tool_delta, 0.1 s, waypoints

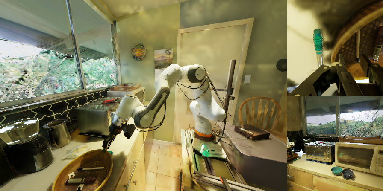R -234 407 438, -48 86 -16, -12 -24 -96, 33. Camera 733, -1 22 98, 100 3 0

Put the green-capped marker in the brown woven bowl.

R515448478497499491499
